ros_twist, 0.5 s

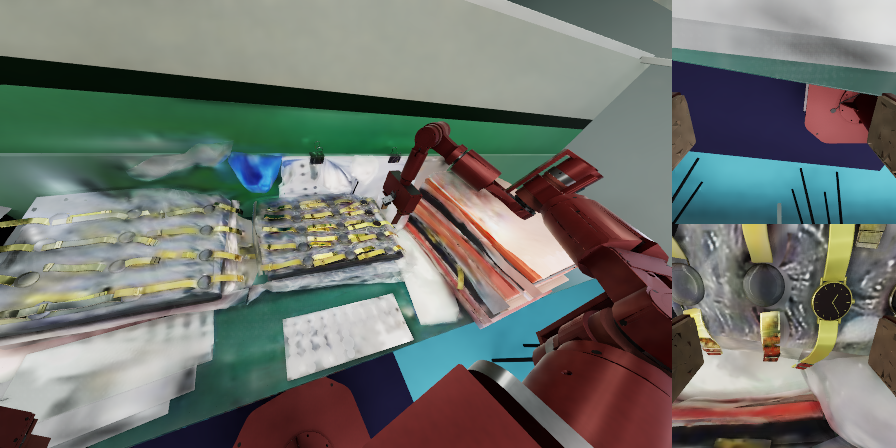R 560 -512 232, 0 0 -100, 99 -16 0, 74. L 363 415 114, -19 -2 -98, 1 -100 2, 74. Base. Head -28 50. Camera 220 -36 683, 57 -41 -72, -44 -88 15

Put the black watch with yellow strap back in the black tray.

right_twist: {linear: {x: -0.012, y: 0.001, z: 0.023}, angular: {x: 0.00, y: 0.00, z: 0.00}}
right_gripper: {position: 0.074}
left_twist: {linear: {x: 0.000, y: 0.000, z: 0.000}, angular: {x: 0.00, y: 0.00, z: 0.00}}
left_gripper: {position: 0.074}
cmd_vel: {linear: {x: 0.000, y: 0.000}, angular: {z: 0.000}}
head: {pan: 0.00, tilt: 0.00}
